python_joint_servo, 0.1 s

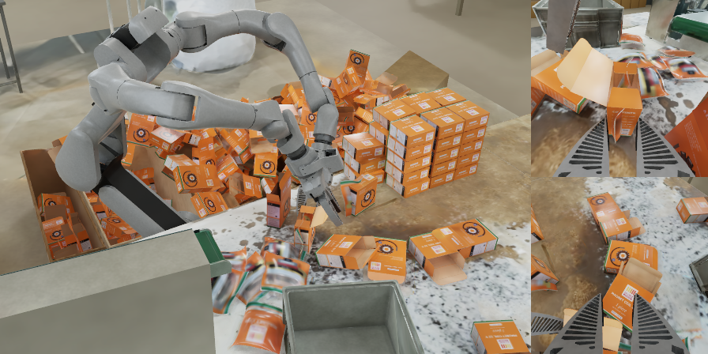R joints 61 -35 -125 -104 142 -21 -41, 607 -47 159, 47 16 -87, 31 -95 -1, 51. L joints -43 49 135 -89 -68 -6 -35, 500 36 58, 6 -74 -67, -99 -14 7, 48. Camera 908 -1462 1270, -28 78 -56, 94 34 0
right.servo_j([1.069, -0.606, -2.189, -1.820, 2.484, -0.363, -0.716])
right.gripper.move(0.051)
left.servo_j([-0.754, 0.851, 2.348, -1.545, -1.191, -0.112, -0.608])
left.gripper.move(0.048)

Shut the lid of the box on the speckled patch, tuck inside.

right.servo_j([1.074, -0.624, -2.194, -1.863, 2.483, -0.347, -0.738])
left.gripper.move(0.047)
